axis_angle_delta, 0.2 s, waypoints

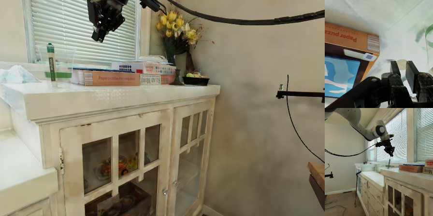R 815 105 159, 50 1 -87, -3 100 0, 16. Camera 396 509 63, 42 -89 -20, -90 -44 6

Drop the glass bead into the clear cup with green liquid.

position: 1.5 4.5 0.4; rotation: 0.00 0.00 1.00 2.8; gripper: 0.0
